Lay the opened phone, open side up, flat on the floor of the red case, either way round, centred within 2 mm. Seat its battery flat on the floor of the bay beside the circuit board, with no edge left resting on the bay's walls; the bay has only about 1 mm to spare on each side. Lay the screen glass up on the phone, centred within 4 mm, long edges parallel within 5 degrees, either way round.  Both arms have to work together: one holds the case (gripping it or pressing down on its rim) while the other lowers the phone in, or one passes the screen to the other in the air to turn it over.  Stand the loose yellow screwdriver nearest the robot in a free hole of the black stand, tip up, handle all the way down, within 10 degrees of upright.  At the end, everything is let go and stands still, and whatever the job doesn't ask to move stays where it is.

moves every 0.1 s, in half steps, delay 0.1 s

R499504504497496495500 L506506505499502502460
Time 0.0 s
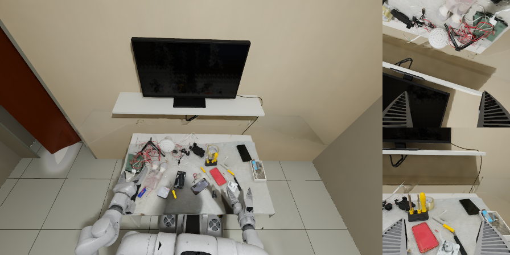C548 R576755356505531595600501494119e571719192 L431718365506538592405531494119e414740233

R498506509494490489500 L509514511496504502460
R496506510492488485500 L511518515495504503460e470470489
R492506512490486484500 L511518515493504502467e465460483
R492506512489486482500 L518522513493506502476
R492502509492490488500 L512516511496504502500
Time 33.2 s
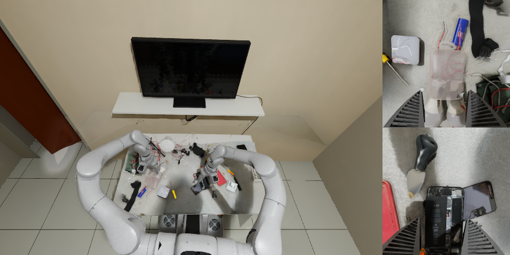C548 R532802390489599501406490467072e593680339 L440779393501600505404500527075e406650332

R501504498
R501504498
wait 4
R497504500500500497500
R496506502501500496500
R495506503
R496504502
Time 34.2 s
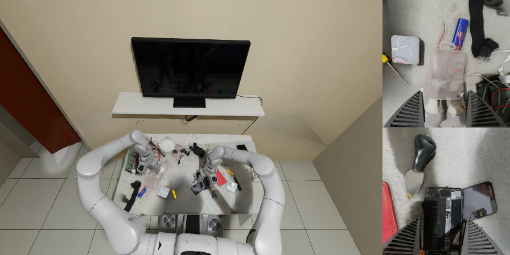C548 R532803390491600502406492467072e592680339 L440779393501600505404500527075e406650332

R496502502
R496500502
R493500502
R493498502
R493498502
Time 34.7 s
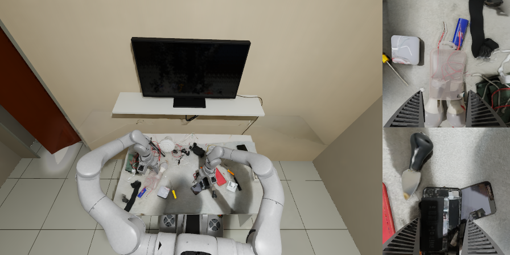C548 R531804390492600501406492467072e591681340 L440779393501600505404500527075e406650332

R493498502
R492498501
R490496502
R489496501
R489496501
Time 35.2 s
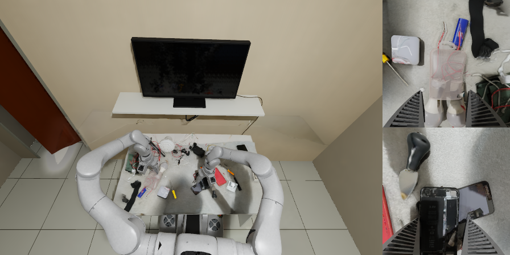C548 R530804389492600501406493467072e590681340 L440779393501600505404500527075e406650332

R492492503
R496488505
R500488516
R500488524
R499490523
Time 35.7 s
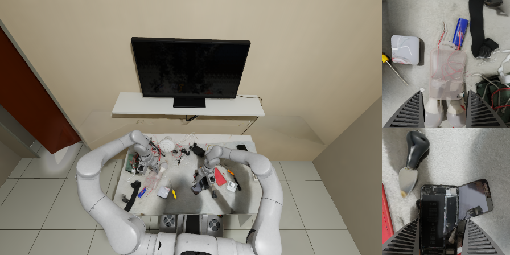C548 R529803391492600502406493468072e590681340 L440779393501600505404500527075e406650332

R500494516
R498498511
R498498511
R498500511
R498500509
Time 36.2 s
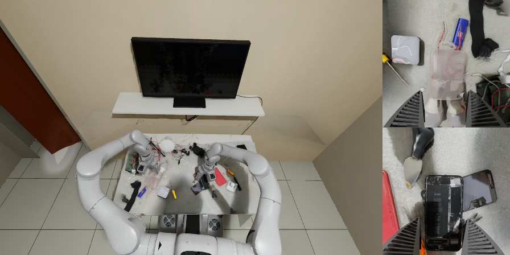C548 R530802395492600502406493468072e587681341 L440779393501600505404500527075e406650332

R496500507
R496498507
R497498503
hold
R497496500
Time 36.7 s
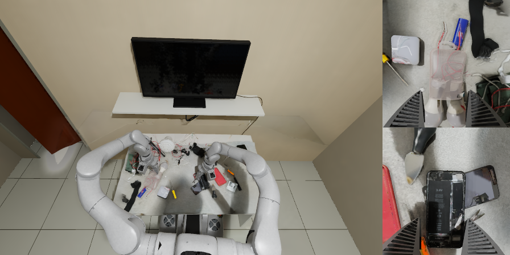C548 R530803397492600502406493468072e586682342 L440779393501600505404500527075e406650332

R497496500
R497496500
hold
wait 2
R499504502
R496508502
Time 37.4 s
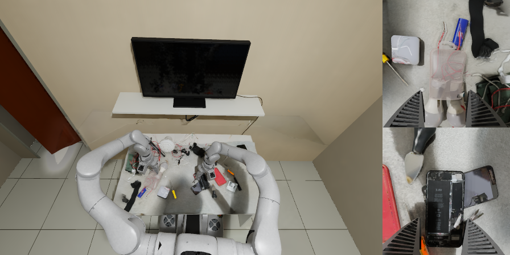C548 R530803397492600502406493467072e586682342 L440779393501600505404500527075e406650332

R497510500
R497508500499500502500
R497506500
R497504500
R498502499500500500494
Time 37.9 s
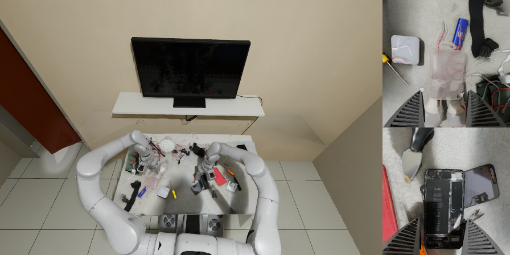C548 R529804397491600501406492467072e585684342 L440779393501600505404500527075e406650332

R500500500500500500494
R500500500500500500488
R500500500500500500489
R500500500500500500491
R500500500500500500494
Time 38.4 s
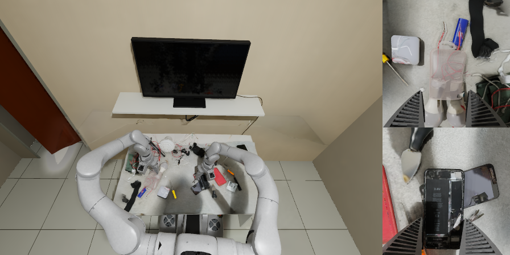C548 R529804397491600501406492467063e585684342 L440779393501600505404500527075e406650332

R500500500500500500494
R502478501500500500504
R502458501
R529458509499494502500
R558468519499488502500
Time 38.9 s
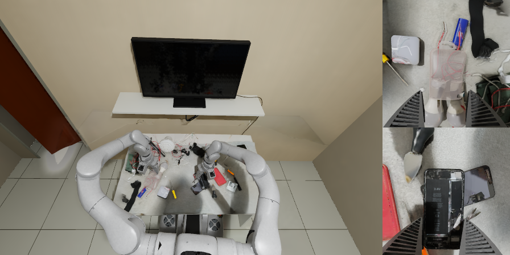C548 R529800397491600501406491466063e585682342 L440779393501600505404500527075e406650332

R567478521497488500500
R558486519497490500500
R552496516499490502500
R543502511499492502500
R534502506497494500500
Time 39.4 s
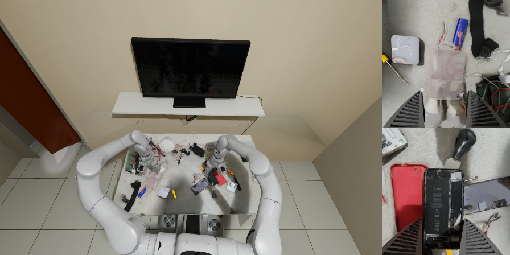C548 R544797402490599498411490456063e588681341 L440779393501600505404500527075e406650332

R529502507
R520502504500498500500
R517508502
R516510500499498502500
R513510503
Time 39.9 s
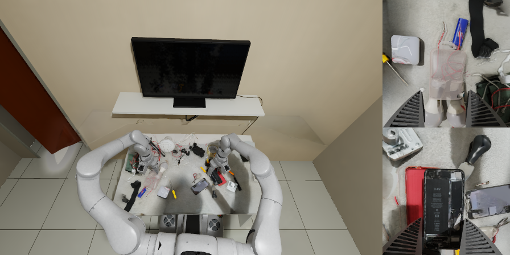C548 R549797403490599497413489453063e589682341 L440779393501600505404500527075e406650332

R512510505500498500500e493494502
R510510506e492492503
R504502514
R505502512
R506502508
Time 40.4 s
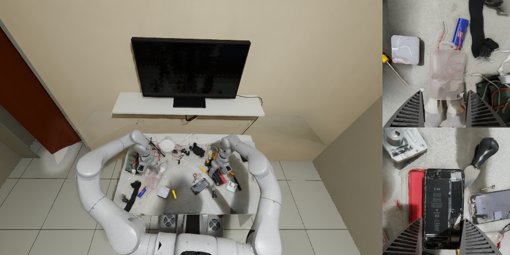C548 R551800403489599496413488452063e588682341 L440779393501600505404500527075e406650332

R503502505
R502502504
R502500504
R502502504
hold
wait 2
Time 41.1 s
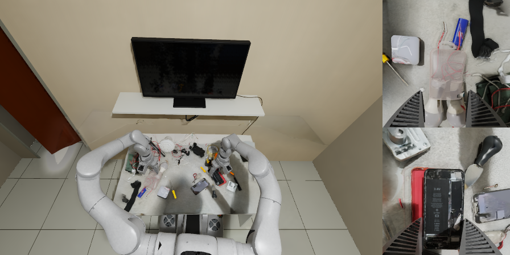C548 R552800404489599496413489452063e588682341 L440779393501600505404500527075e406650332

hold
R506504505
R514506512
R517508514498500499500
R515510513498502499500
R510512506
R508512499
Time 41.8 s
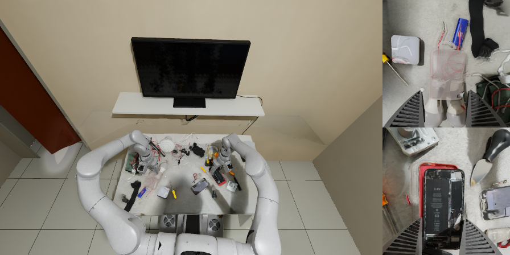C548 R555802408489599497413489452063e586684341 L440779393501600505404500527075e406650332

R505512497
R504510495
R503508497
R503506497
R505504497
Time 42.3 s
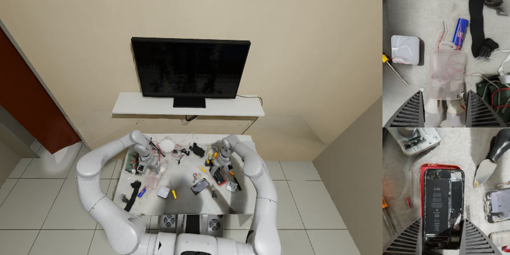C548 R555804407489599496413489453063e585686342 L440779393501600505404500527075e406650332

R508502499e496492502
R511502499e496492502
R503494503
R504496501
R507496501
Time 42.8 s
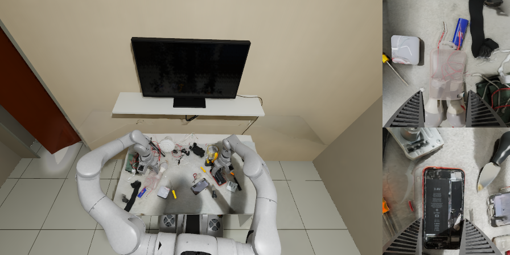C548 R557805407490599496413489453063e585685341 L440779393501600505404500527075e406650332

R508496499
R510498501
R510498501500500500519
R507496501500500500519
R507496501500500500513
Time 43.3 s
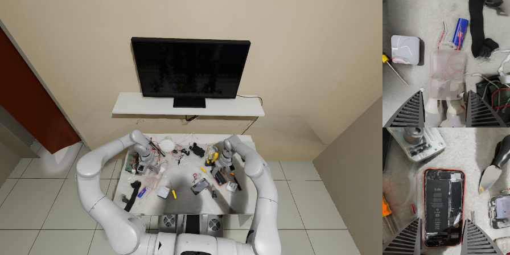C548 R558805406489599495413488453074e586685341 L440779393501600505404500527075e406650332

R506498502
R510476498501502493500
R512452495500502484500
R509438489500502482500
R506436490502502483500
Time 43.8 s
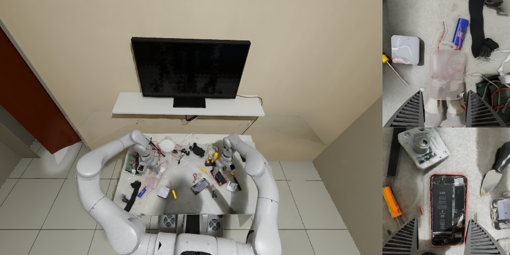C548 R561800405496600496411495454081e586681341 L440779393501600505404500527075e406650332

R504460493501500490500
R501482498e494478500
R500494497e496486502
R496494502
R494496500
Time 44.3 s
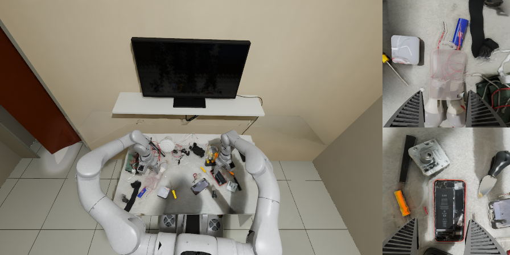C548 R562794404502600496411500454081e585675342 L440779393501600505404500527075e406650332

R497496500
hold
hold
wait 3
L506502502500502500500e505500504
L522510508500508503500e521502518
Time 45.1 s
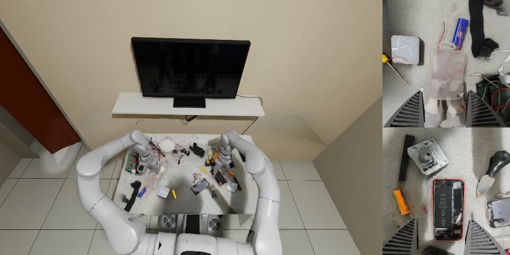C548 R562793404502600496411500454081e585675342 L440779393501600505404500527075e407650333

L545520515501518508500e548504539
L579532519499526510500e576510556
L611546512498532511500e599520566
L640562498496536510500e617532567
L666574477495540506500e629544559
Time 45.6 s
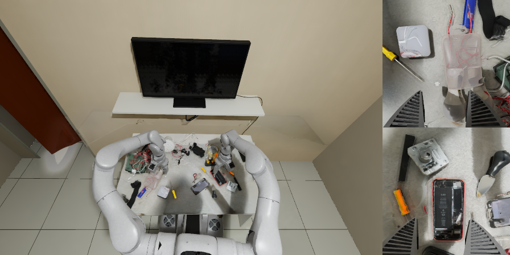C548 R562793404502600496411500454081e585675342 L458785397495600505411494545075e423653343

L684578454493542502500e634552548
L691578430493540499500e631556535
L684574414491536498500e620558520
L661562410491532495500e604554509
L622548418493524496500e578542502
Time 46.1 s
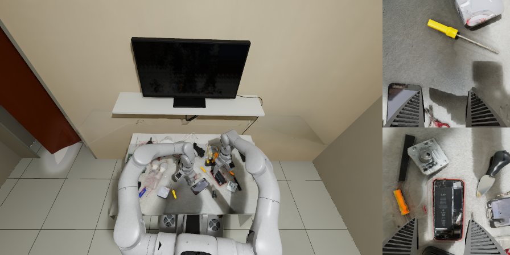C548 R562793404502600496411500454081e585675342 L502802384497600502430497572075e452664353

L577528445495514496500e548526497
L535512475497506497500e520510499
L509504492
hold
hold
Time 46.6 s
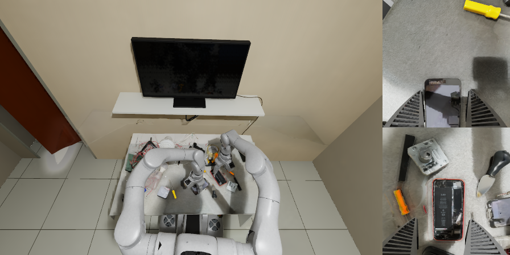C548 R562793404502600496411500454081e585675342 L516807375499600499437500578075e462669353

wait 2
L503502497
L503504497
L501504498
L501504498
L501504498
L503504497
L503504500
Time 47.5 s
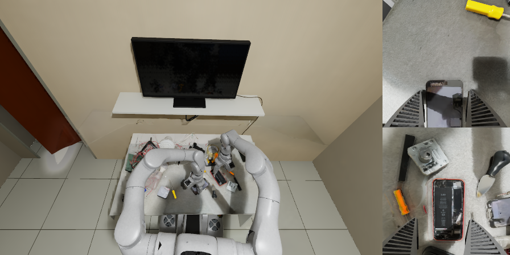C548 R562793404502600496411500454081e585675342 L516808374499600499437500578075e462669353

L501504498
hold
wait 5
L500502500
L500504500
L500504500500500500493
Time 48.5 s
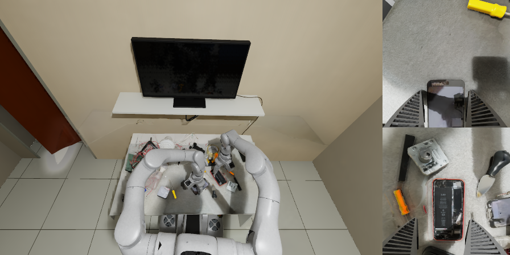C548 R562793404502600496411500454081e585675342 L516809374499600499437500578075e462670353

L499502502500500500493
L499500502500500500486
L499500502500500500486
L499500502500500500492
L499500502500500500493
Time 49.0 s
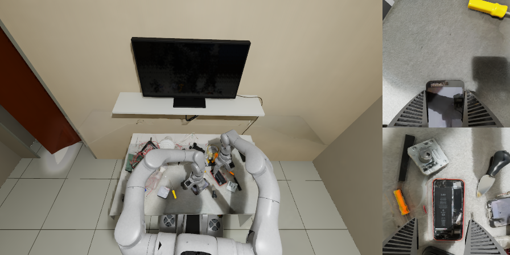C548 R562793404502600496411500454081e585675342 L516809374499600499437500578062e462670353

L500500500500500500493
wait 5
L497488500500496500490
L496476499500494500490
L498470499500494500490
L500470500500494500490
L498470499500492497490
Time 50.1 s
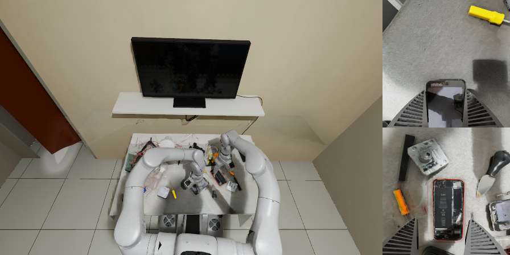C548 R562793404502600496411500454081e585674342 L515805373499600498435500576061e460667353

Re494486500 L497470497498492493490
Re493484502 L496470499498492493490
R495498506 L498468499497490492490
L501466498497490492490
L501470498498492493490
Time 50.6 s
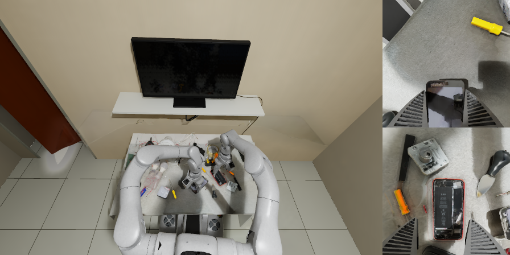C548 R562793404502600496411500454081e584673342 L514799372503600496429505571061e453663352

L503470497496492489490
L502468494493492483490
L500466494492490482490
Re494486500 L497472497493492486490
Re494484500 L495472496493492483490
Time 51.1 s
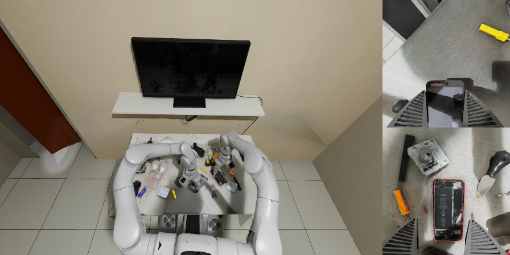C548 R562794404502600496411500454081e584673342 L514792370515599491425517564061e442660351

R496494505 L497470492492490482490
L494470492490490481490
L498478496493494486490
L494480492493492486490
L498474487492492482490
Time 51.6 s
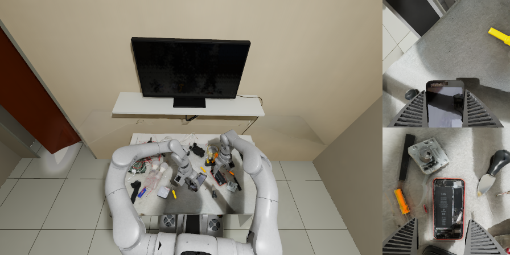C548 R562793404502600496411500454081e583671342 L513786369529595487424532557061e429661348

L495472490490490481490
R490492494498504506500 L494466489487488475490
R481484486495506514500 L492462485485486471490
R472468478492510525500 L488462484484484470490
R463456473488512532500 L488462484484486470490
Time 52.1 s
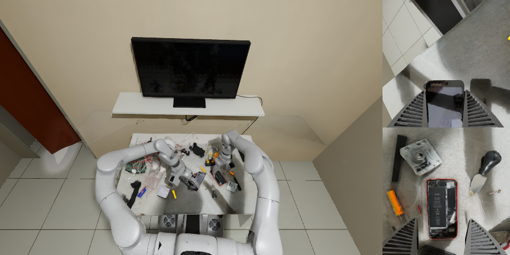C548 R558791402494600494410492457081e585670341 L513777366551584481428553545061e414664342

R463452470487512534500 L489462485484486470490
R464454471488514532500e530486487 L490464484484484470490
R464454471488514532500e530486487 L489464485484484470490
R461454471488512532500 L489464485484486470490
R460454473488512535500 L489464485484486470490
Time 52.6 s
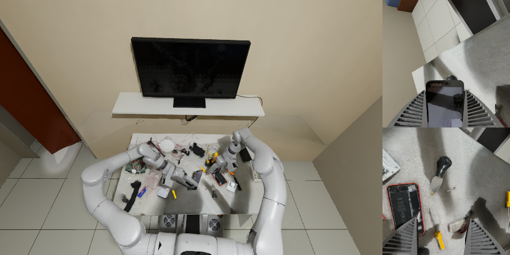C548 R547780394464592485413461469081e593668338 L512767363574564479442577527061e400671333

R463456470487514534500 L489466485484486470490
R462458467487514534500 L489466485485484471490
R458456463485514535500 L491466486485484471490
R459456464485512535500 L491464489485484468490
R458458466485512535500 L491466489485486468490
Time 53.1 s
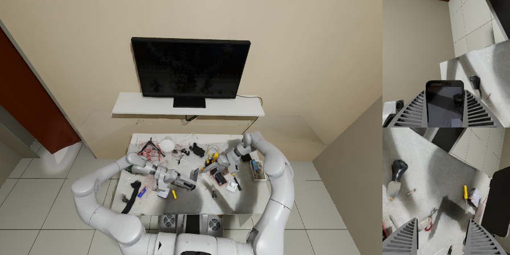C548 R536768387436574482427433484081e602670333 L510757359591538483463592509061e392677324

R458458466485514535500 L491468489485486471490
R458458466485514535500 L491468489485484471490
R458456469487512534500 L492466488484484470490
R458456469487512534500 L491468486484484470490
R458456469488512535500e542546465 L492466488484486470490
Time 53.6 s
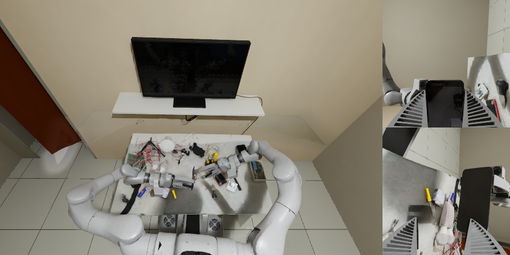C548 R525757379414549483450413500081e611675327 L508747357599510492490599493061e388682318

R458458469487514536500e543554460 L492464488485486468490
R477480475487512524500 L495478493490490481490
R489492485492506512500 L498494496494494492490
R490490494496504510500 L500492500497496495490
R488490492496502510500e510528485 L498492499
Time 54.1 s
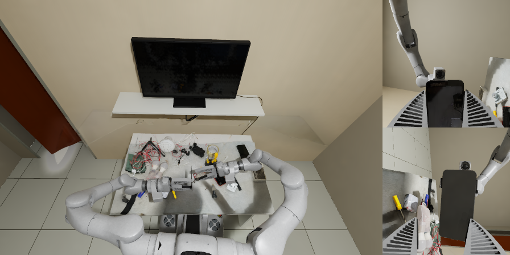C548 R517749373405528487471405511081e618682321 L507742355600492500508598484061e387686315

R491490492498502509500e510530485 L500492500498498496490
R499502486495502506500 L500492500
R496502486496502505500 L500494500498498496490
R492496491496502505500 L500492500
R494496495496502505500 L500494500498498496490
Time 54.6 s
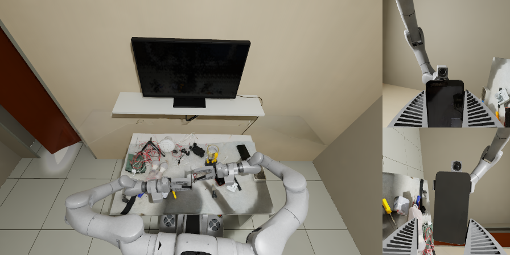C548 R514746372403521489478403513081e620686319 L506741354599490502510598483061e387687314

R495498496e506520490 L500494500
R497500497499502504500e506520490 L502496501
R501504490 L502496501
R499504492 L502496501
R498500496497502503500 L502496501
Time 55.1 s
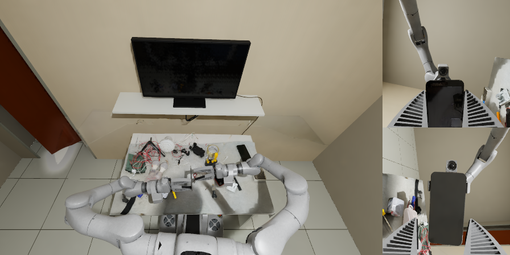C548 R513745371402517490481403514081e620689317 L506740354599488503512598482061e386687314

R498500496e504516493
R498502496
R500502494497500503500
R498500493
R498500493497500503500
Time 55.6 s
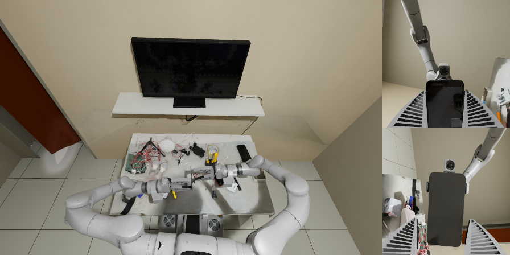C548 R512745371402515491484403515081e621691316 L506740354599488503512598482061e386687314

R497498495
R497498495
R497496495497502503500
R497498497e505514491
R497500497499502502500e504516493
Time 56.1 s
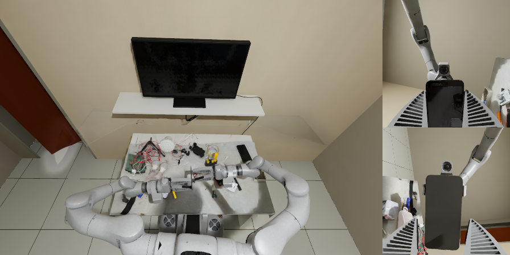C548 R511743370401513491486402516081e622691315 L507740354599488503512598482061e386687314

R500502494
R501504493
hold
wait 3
R493502499
R489502498
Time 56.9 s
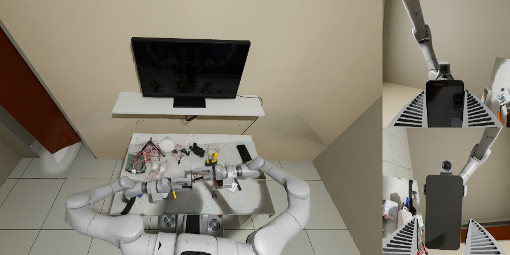C548 R511744370401512492486402517081e622693314 L507740354599488503512598482061e386687314

R486504498497498500500
R489504501
R492506501
R490506499
R492504501
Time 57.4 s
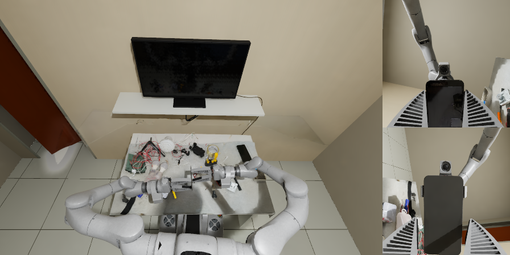C548 R508744369401512491487403518081e621693315 L507740354599488503512598482061e386687314

R493504502
R494504500
R496504502500500497493
R499504502500500497493
R500502500500500500486
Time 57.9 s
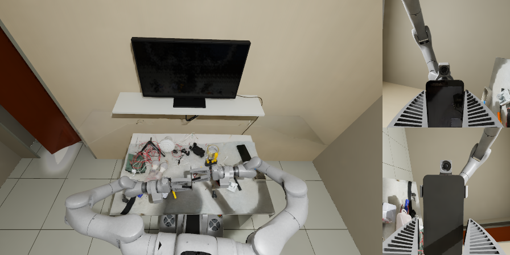C548 R507744369401512491486403519076e621693316 L507740354599488503512598482061e386687314

R500502500500500500486
R500502500500500500487
R500502500500500500491
R500502500500500500492
R500502500500500500493
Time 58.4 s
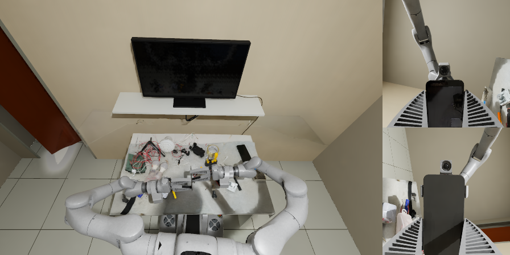C548 R507744369401512491486403519063e621693316 L507740354599488503512598482061e386687314

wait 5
L500500500500500500521
L500500500500500500521
L499500502500500500514
hold
hold
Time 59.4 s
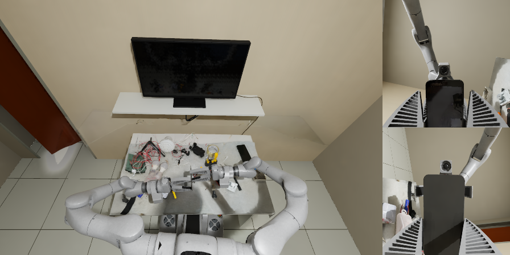C548 R507744369401512491486403519063e621693316 L507740354599488503512598482080e386687314

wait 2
R513498503501500498490 L490502502500500503500
R522498506501500496490 L483502501499500504500
R524494505501498496490 L480502501499500507500
R519494503 L486500501
R516492503506496487490 L489496504498502517500
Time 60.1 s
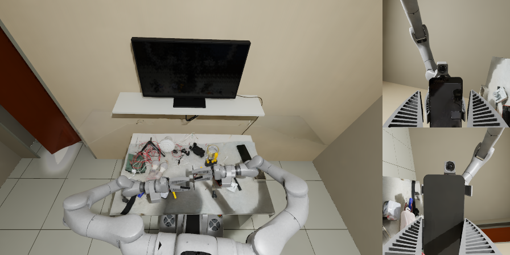C548 R510745370402515491484403518063e621692316 L504740355600491503509598481080e385685312

R514488502511494475490 L490496502496502529500
R509484502509496481490 L490486502500502518500
R509482502509494481490 L493478508503500521500
R513490501511492472490 L493480508501500530500
R509484502515492468490 L493468518504502541500e496414465
